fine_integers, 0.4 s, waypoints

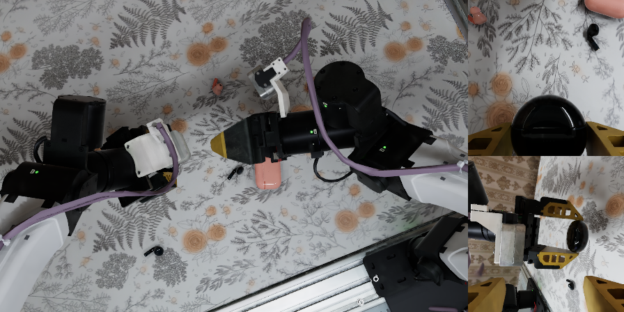R 268 -51 157, 30 90 -32, 19 -38 -91, 56. L 295 47 73, 7 -58 -81, -100 -6 -4, 49. Camera 133 -6 762, 18 -8 -98, -36 -93 1
26845,-5085,15678,-19159,165,-4183,5593,29543,4743,7284,19362,-18382,6616,4885

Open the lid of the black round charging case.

27949,-1879,15371,-19056,84,-4275,5554,28683,4363,12791,16513,-16492,11134,4299
